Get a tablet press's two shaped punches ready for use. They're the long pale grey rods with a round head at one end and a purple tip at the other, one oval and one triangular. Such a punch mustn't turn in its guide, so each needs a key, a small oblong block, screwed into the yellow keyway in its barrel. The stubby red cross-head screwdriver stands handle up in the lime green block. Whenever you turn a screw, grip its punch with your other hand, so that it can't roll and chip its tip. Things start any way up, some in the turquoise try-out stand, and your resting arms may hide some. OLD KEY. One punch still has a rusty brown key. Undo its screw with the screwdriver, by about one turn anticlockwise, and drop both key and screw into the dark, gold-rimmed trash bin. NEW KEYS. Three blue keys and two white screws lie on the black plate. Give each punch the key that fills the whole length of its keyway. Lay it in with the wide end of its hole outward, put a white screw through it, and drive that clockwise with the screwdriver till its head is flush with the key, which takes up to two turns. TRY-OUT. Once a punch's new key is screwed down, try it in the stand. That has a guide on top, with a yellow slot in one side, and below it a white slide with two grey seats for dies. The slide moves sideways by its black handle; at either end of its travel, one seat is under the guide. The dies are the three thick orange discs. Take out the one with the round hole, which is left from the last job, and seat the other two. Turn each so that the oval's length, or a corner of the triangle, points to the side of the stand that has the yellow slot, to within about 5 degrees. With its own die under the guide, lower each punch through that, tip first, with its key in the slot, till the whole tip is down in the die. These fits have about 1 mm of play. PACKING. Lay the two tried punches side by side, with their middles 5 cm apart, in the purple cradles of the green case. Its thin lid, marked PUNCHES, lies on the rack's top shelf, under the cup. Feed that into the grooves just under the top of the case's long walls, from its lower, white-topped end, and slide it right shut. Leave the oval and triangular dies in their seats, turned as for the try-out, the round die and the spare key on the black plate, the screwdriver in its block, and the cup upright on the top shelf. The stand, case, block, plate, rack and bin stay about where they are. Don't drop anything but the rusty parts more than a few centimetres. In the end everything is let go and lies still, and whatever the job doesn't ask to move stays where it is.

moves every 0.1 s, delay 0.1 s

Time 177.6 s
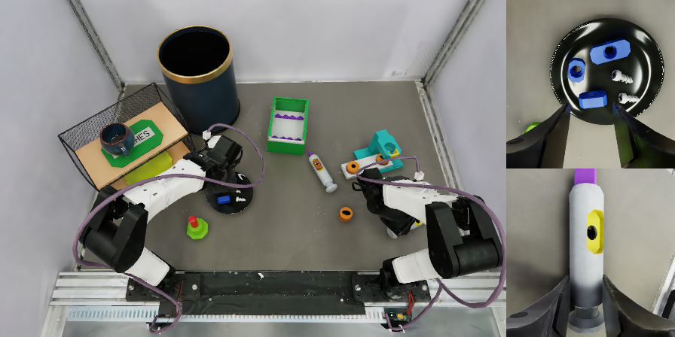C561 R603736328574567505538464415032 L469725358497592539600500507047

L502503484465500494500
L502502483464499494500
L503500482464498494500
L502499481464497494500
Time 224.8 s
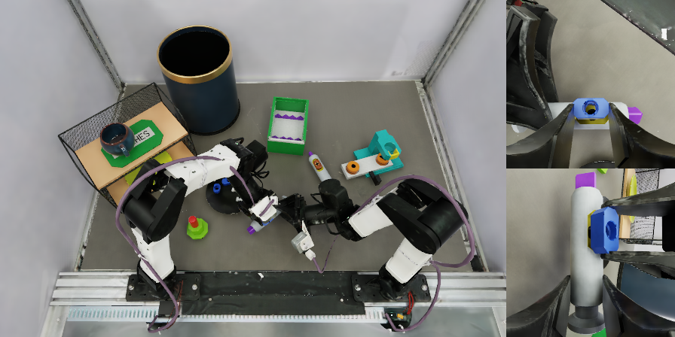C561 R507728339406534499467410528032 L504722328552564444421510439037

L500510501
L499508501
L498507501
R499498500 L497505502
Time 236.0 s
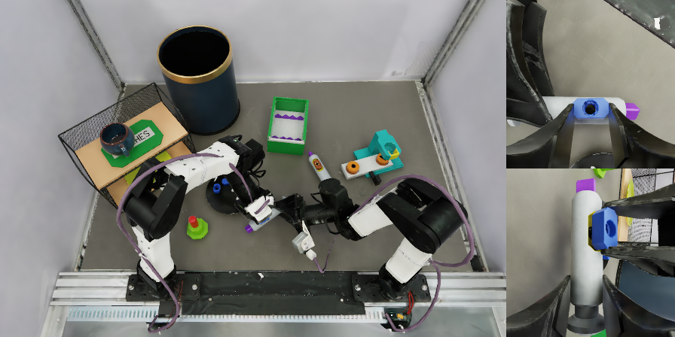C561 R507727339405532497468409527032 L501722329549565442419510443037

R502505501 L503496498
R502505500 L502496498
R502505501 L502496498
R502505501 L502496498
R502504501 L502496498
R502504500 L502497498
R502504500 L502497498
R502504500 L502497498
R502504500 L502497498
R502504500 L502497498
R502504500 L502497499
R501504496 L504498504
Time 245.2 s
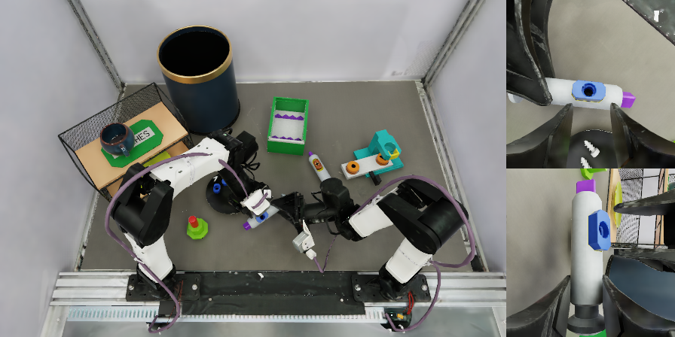C561 R506724339404529497472407523032 L495716334553571453428508431041

R506516501495503493490 L490498520499472500495
R505514502496503494490 L492500522500472499500
R504511502497503496490 L493501523501472497495
R503506502498502497490 L495501526502473496500
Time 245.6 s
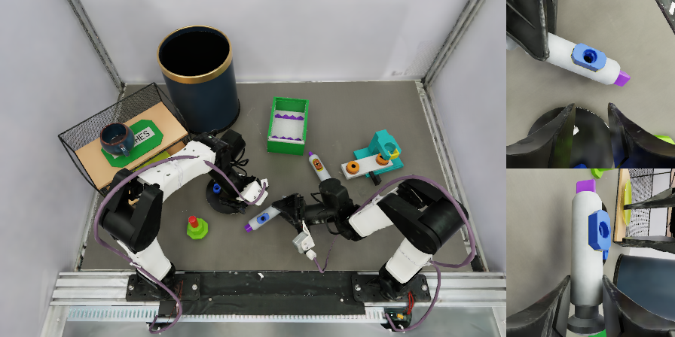C561 R507727339406533498468409527032 L489720339557574465449499414036

R501503501 L495502526503473495495
R501502500 L495501527503473494500
L496500527503474493500
L498496526504476492500
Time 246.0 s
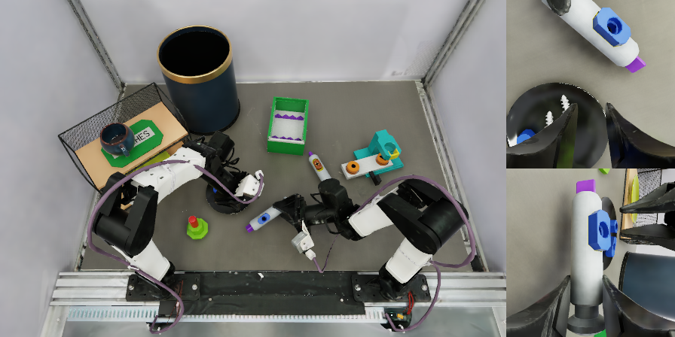C561 R508729339406535499466410529032 L484726344561576480473496404031

R499498501 L502492524505480491500
R499498500 L505492519505486491500
R499498500 L507491516506490491500
L507492514506493491500
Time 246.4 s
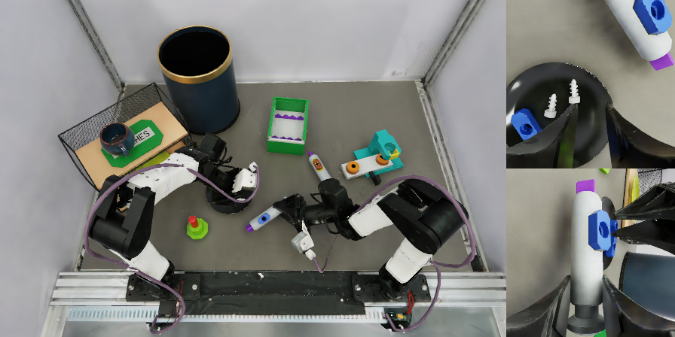C561 R508729339406535499466410529032 L482729348564576491490496401031

L506493511505494492500
L506493511505495492500
L506493511505495492500
L507493510505496492500
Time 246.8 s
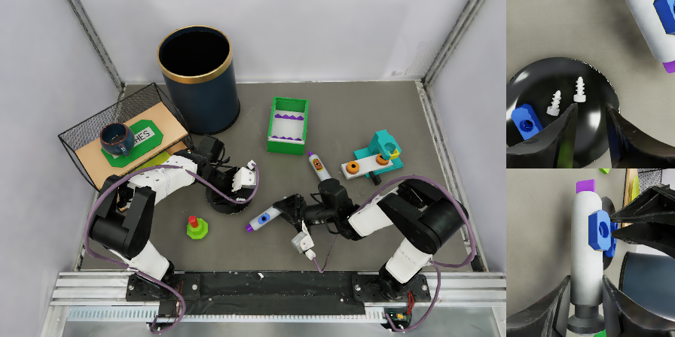C561 R508729339406535499466410529032 L481731350564576495496497400031

L507491508505498492500
L508489507505499492500
L508488507505500492500
L508488506505500492500
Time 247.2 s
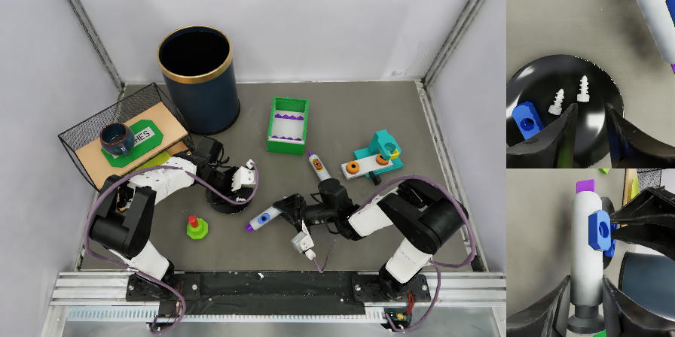C561 R508728339406534499467410528032 L481732351565576497499497400031

L508488505505501492500
L508488504504501493500
L508488502503501493500
L507490501502501495500
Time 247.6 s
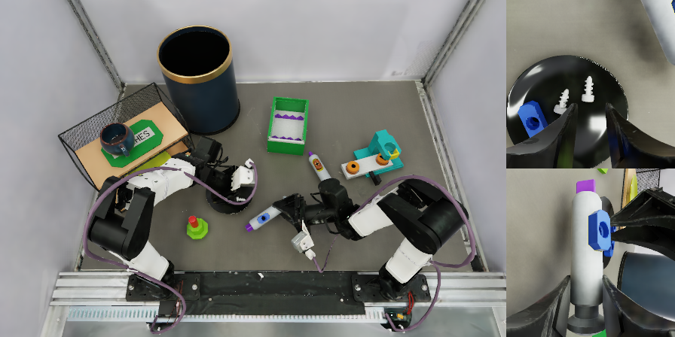C561 R507728339406534499467410528032 L481730352567574500500501400031

L505495499500501496500
L502499498
L501501498
L499502498
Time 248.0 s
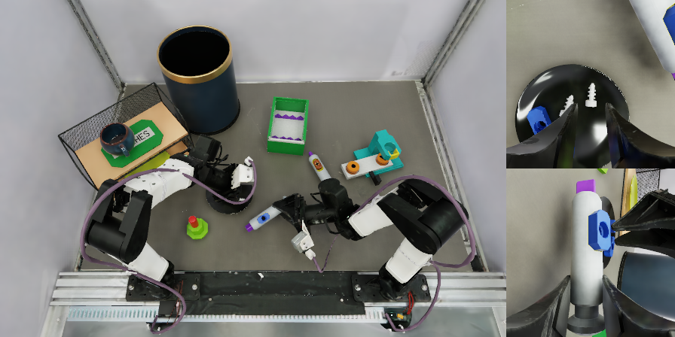C561 R507728339406534499467410528032 L483728352570571500499502400031

L499502498
L499503499
L499502499
L499503499
L499502499
L499502499
L499502499
L498508499499501501500
L498513499499503502500
L497513500499503502500
L498513501500503501495
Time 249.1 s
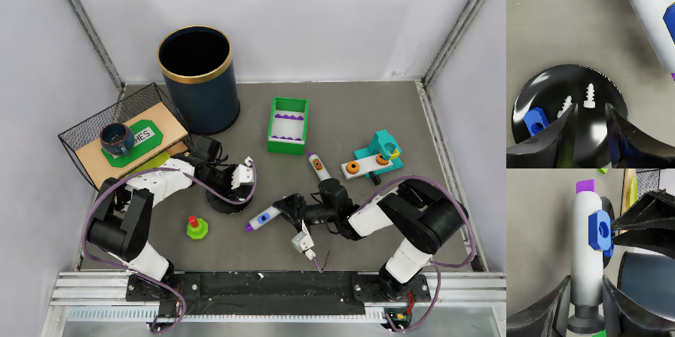C561 R507728339406534499467410528032 L483731352570572498498499400031

L498511502502504500495
L499511502502504500500
L500508503503504499500
L501507504503504499500
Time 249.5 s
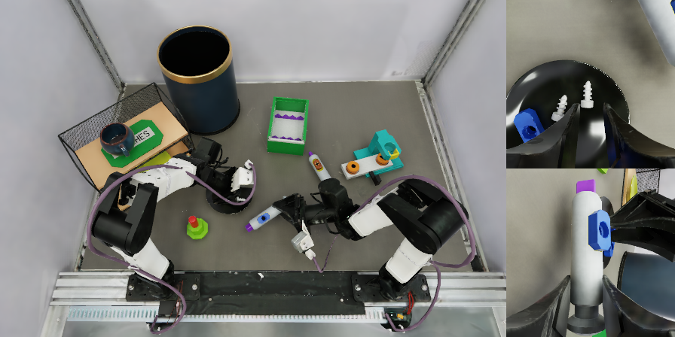C561 R507728339406534499467410528032 L482734351568573496496498400027

L501506504503504498500
L501508504503504498500
L501508504503504498500
L502505503503504498500
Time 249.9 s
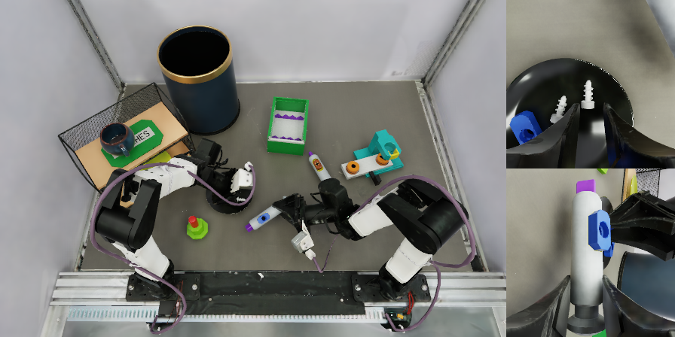C561 R507728339406534499467410528032 L481736352568573495495498400027

L503502503503503498500
L502501503502502499500
L502501503502502499500
L502501502
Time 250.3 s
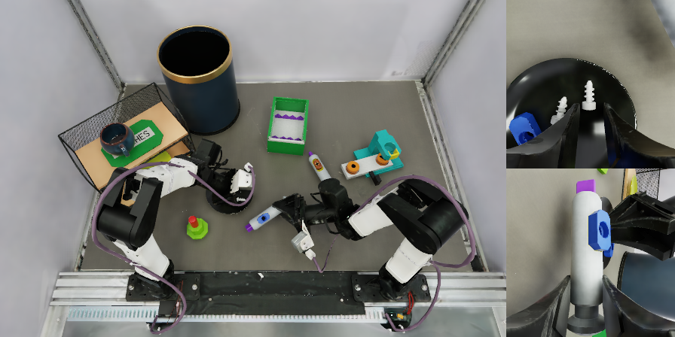C561 R507728339406534499467410528032 L481736352569572495494499400027

L502501502
L502501502
L501501502
hold
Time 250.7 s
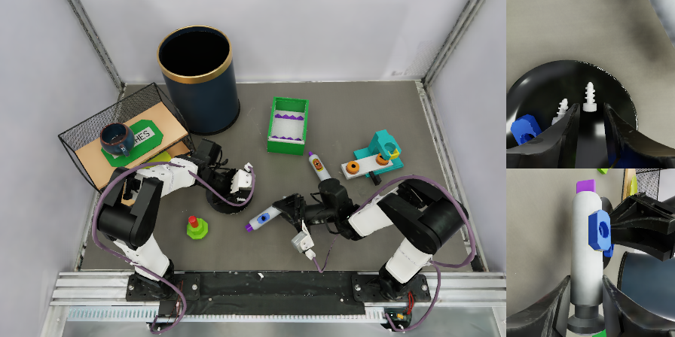C561 R507728339406534499467410528032 L482736352570572495492500400027

hold
hold
hold
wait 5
L499501501500500501473
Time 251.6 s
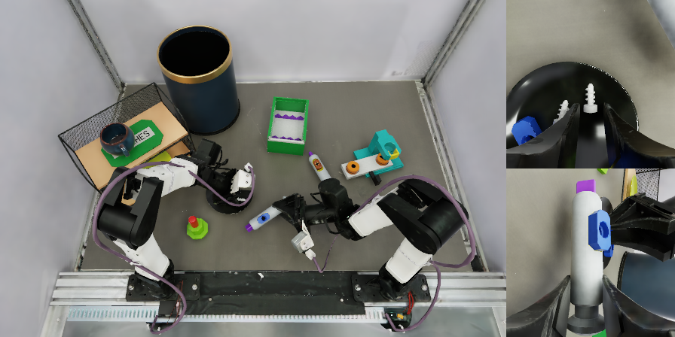C561 R507728339406534499467410528032 L482736352570571494492500400022

L499501501500500501473
L498501501501500501482
L498501501501499501487
L498501501501499501487
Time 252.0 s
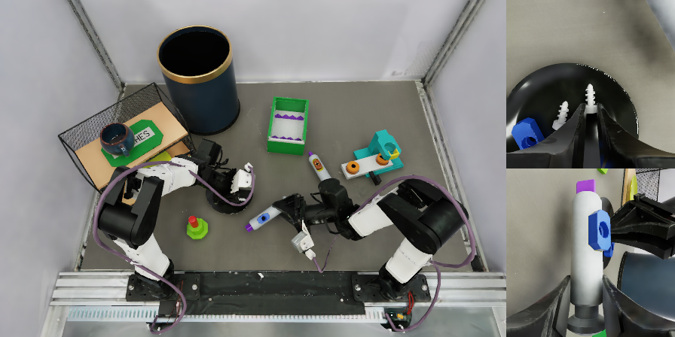C561 R507728339406534499467410528032 L482736352570571494491500400013

L498501501501499501487
L498501501
L498501501
L498501500
L498501500
L498501500
L498501499
L498501499
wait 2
L499501499
L499501499
L499501499
L499500499
L498489497
L497478496
L492476503
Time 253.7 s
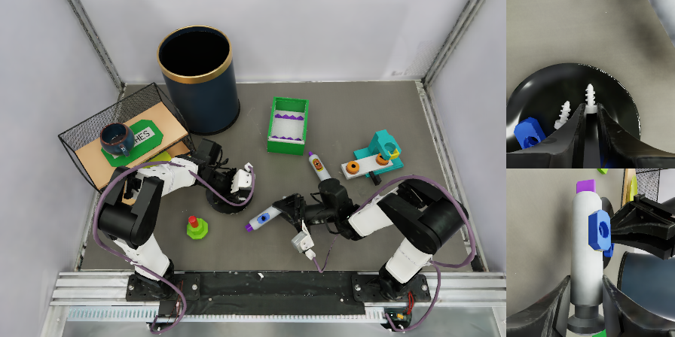C561 R507728339406534499467410528032 L482736353569572496492502400013

L491475507
L492476514
L496477515499502497490
L499482510498503497490
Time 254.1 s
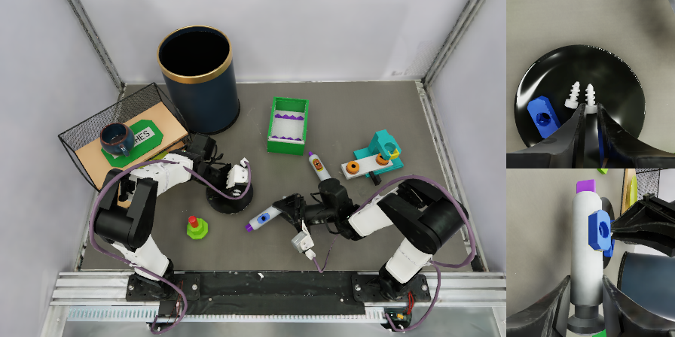C561 R507728339406534499467410528032 L477732357567574499495503400013

L500486505497503497490
L500487503497503496490
L500485504497502496490
L501484505498502496490
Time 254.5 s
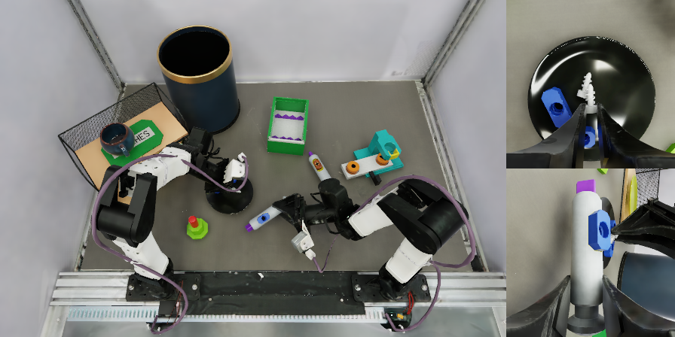C561 R507728339406534499467410528032 L475732359566575498494502400013

L503484505498502495490
L504485502498502495490
L505487501498502495490
L507487499498502495490
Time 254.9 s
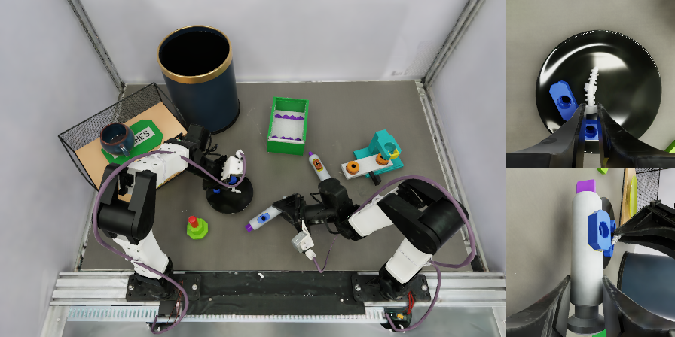C561 R507728339406534499467410528032 L474731361566575498494502400013

L507487499498502495490
L508487500498502495490
L508487500498502495490
L507488500498502495490
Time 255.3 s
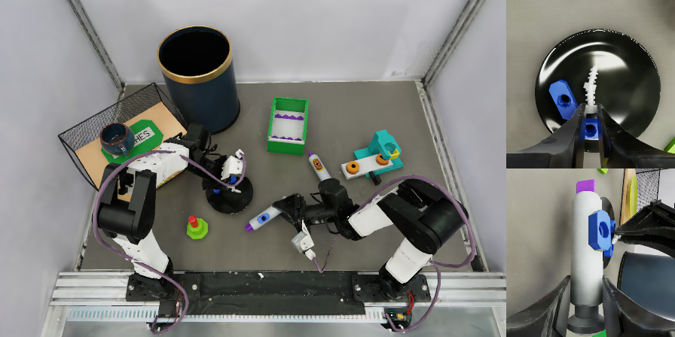C561 R507728339406534499467410528032 L474730361566575497493502400013

L507491497498501495490
L505495495497501496490
L503498496498501497490
L502499498
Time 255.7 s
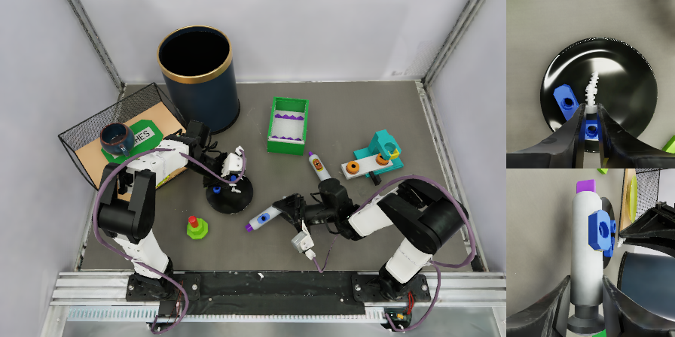C561 R507728339406534499467410528032 L476728361569573495492501400013

hold
hold
hold
hold
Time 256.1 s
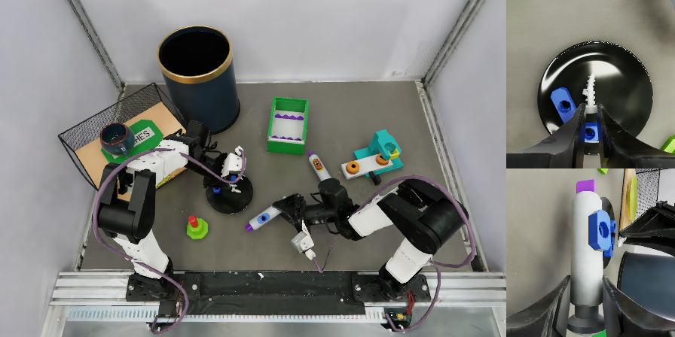C561 R507728339406534499467410528032 L476728360569572494491500400013

L499500502
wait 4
R501496497494498499490 L505499500504506504490
R502491494488497499490 L509497498508512507490
R502486491482495498490 L512496495512517511490
R502481493478495498490 L512497491514520515490
R502487496481496498490 L508497488515519518490
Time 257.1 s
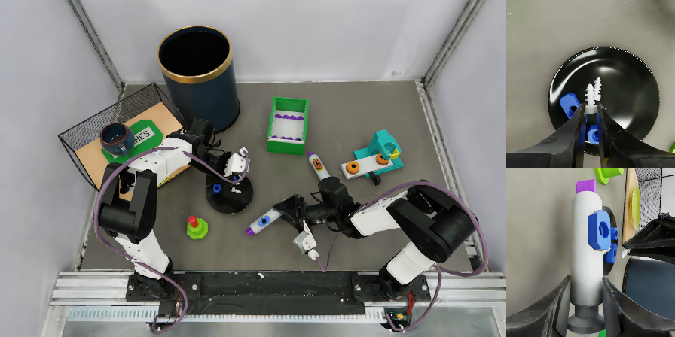C561 R507724336406534491465413535032 L480726360566575492479508403013

R503497496485498497490 L503493490517518519490
R504504495489499497490 L501489491519516520490
R503505497492500498490 L500484492521516520490
R501501501495501499490 L499483492523515520490
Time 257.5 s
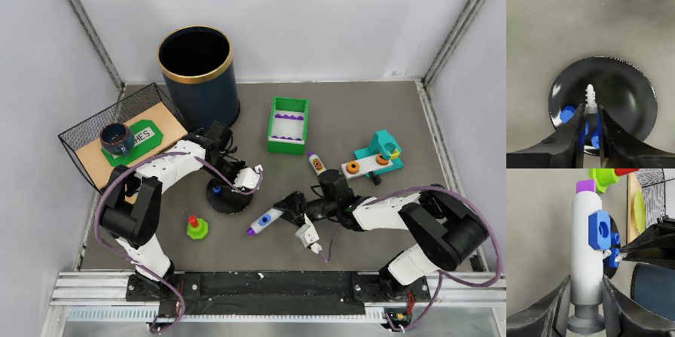C561 R508724335407535486462418542032 L483726356552585492460516410013

R501499502496501500490 L498483492523514521490
R500499502 L497484491523512521490
R499498503 L495486490523511522490
R499498503 L494486489523510522490
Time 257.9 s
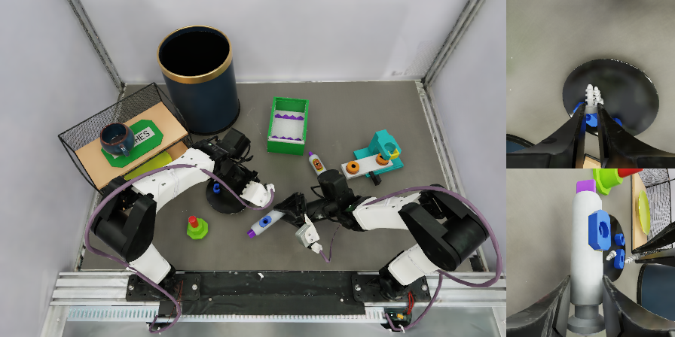C561 R508724335407535485462419545032 L487721353539592502443526422013

R499498502 L492487488523510523490
L491488487523509523490
L490489486523508524490
L489489486523508524490
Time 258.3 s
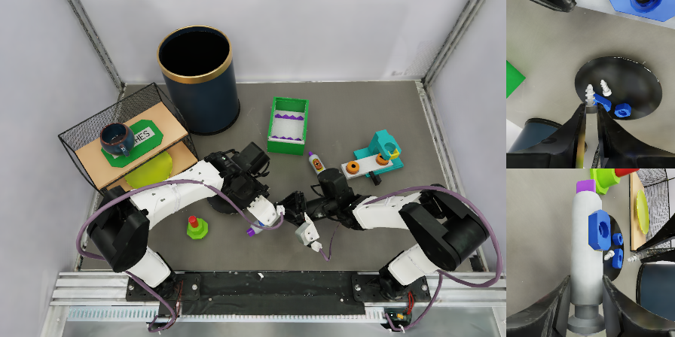C561 R508723335407534485463419546032 L490717348525596516428529437013

L489488487524508524490
L490486487524507523490
L491485487525507522490
L493484487525507522490
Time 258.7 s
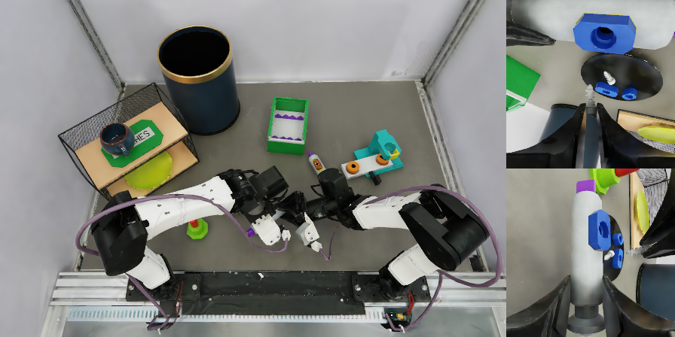C561 R508723335407534485463419546032 L493714342511594531416525453013

L495484488526507522490
L497485488526507523490
L500484489526508522490
L504480489526509520490
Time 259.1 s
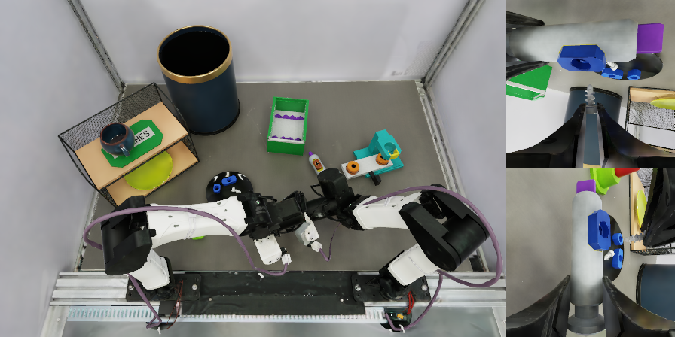C561 R508723335407534485463419546032 L496713334498589546406515468013

L506477488526510519490
L502479495522507514490
L502482496520507513490
L501485498519506512490
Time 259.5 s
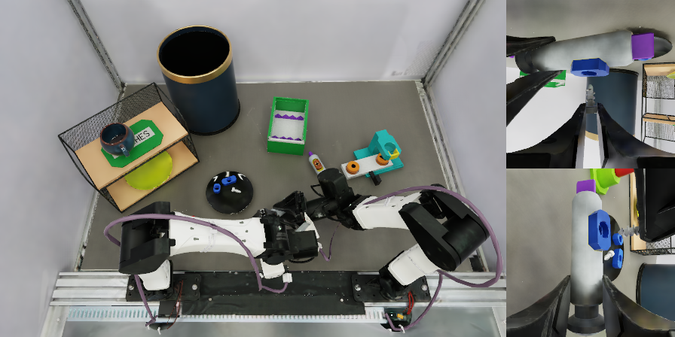C561 R508723335407534485463419546032 L500711329493581558402506480013

L504485496519507512490
L505487496516507510490
L501490500514504507490
L497491505512502504490
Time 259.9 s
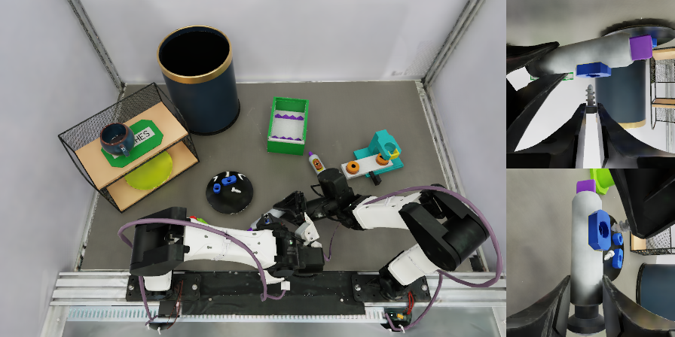C561 R508723335407534485463419546032 L502711326490576564401498487013

L497494506512502503490
L497496505511502503490
L498499505511502502490
L497502505510502502490
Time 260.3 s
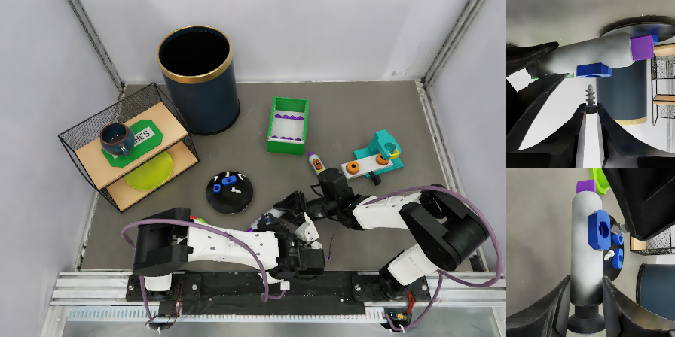C561 R508723335407534485463419546032 L502712327489575565401497487013

L496500504510502502490
L495498504510502502490
L496495504510502502490
L496494504510502503490
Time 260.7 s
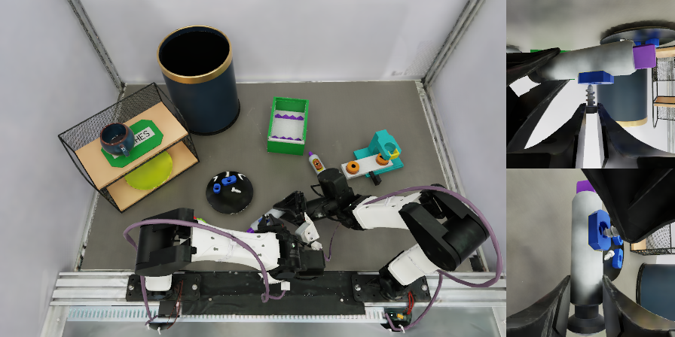C561 R508723335407534485463419546032 L502714327490575566401498487013

L495494504510502503490
L495494504509502503490
L495494504509501502490
L497493504507501501490
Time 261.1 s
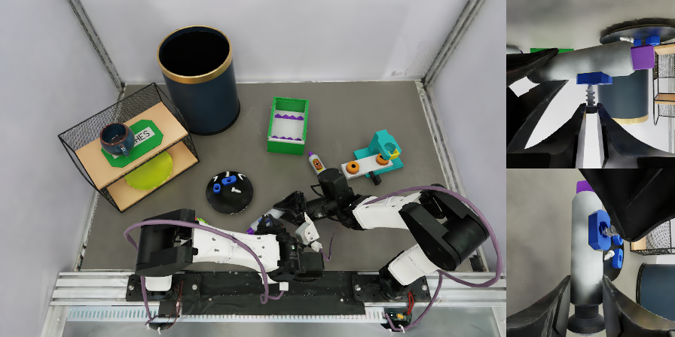C561 R508723335407534485463419546032 L502714327489572568401496488013

L499493504506500500490
L499495503503500500490
L499497501
L499499500
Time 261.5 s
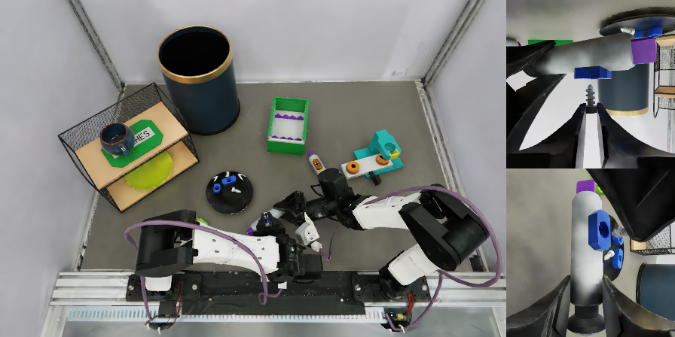C561 R508723335407534485463419546032 L502712328489568572401497488013

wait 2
L499501497
L499502494
L499503494
L499503495
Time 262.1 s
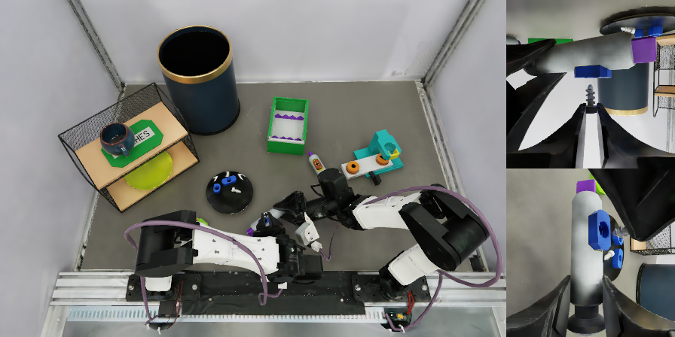C561 R508723335407534485463419546032 L502712327490568572401498489013

L498503498
L498503499
L498503499
L498503499
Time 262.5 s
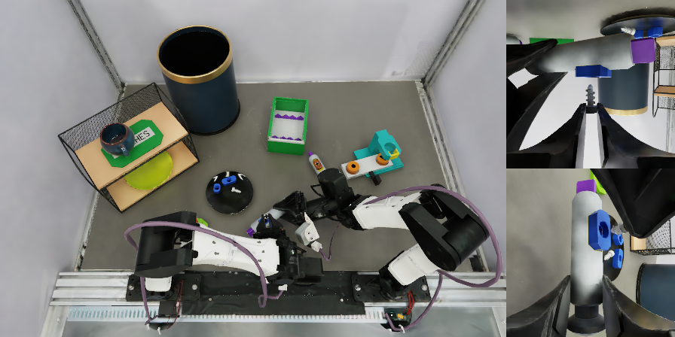C561 R508723335407534485463419546032 L502712327490568572401498488013

L498503499
L499502499
L499502499
hold
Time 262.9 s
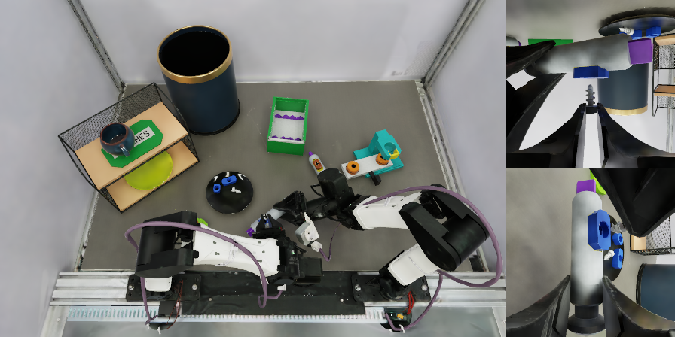C561 R508723335407534485463419546032 L501712327489568572401497488013

hold
hold
L500505499
L500509500
L500508500
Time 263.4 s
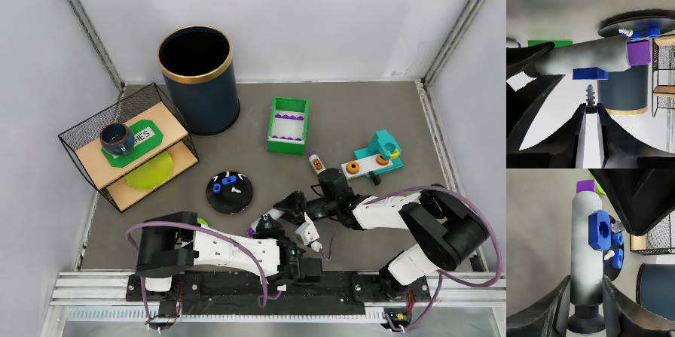C561 R508723335407534485463419546032 L501713327488569572401496488013

L502509500
L504508501
L504508501
L504509501
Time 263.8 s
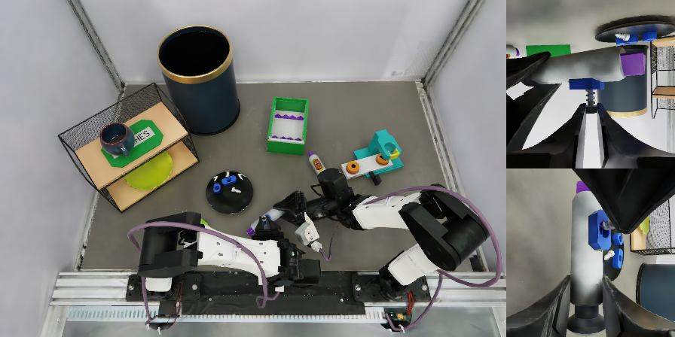C561 R508724335407534485463419546032 L500715327488568572401495488013

L503510502
L503509502
L503508502
R499498500 L503507501
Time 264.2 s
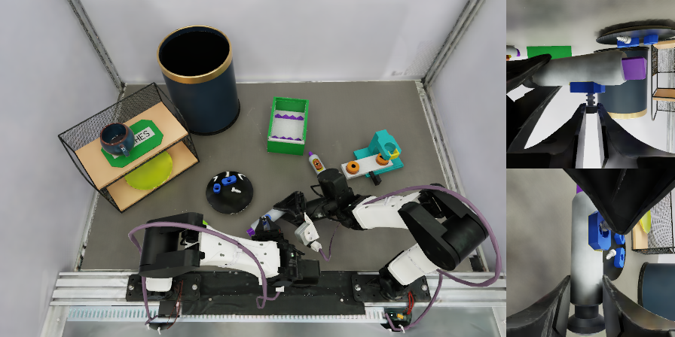C561 R508724335408535485462420546032 L500717327489568573401496488013

R499497500 L503507501
R499497500 L502506501
R499497500 L502506501
R499497500 L502506501
R499497500 L503506500
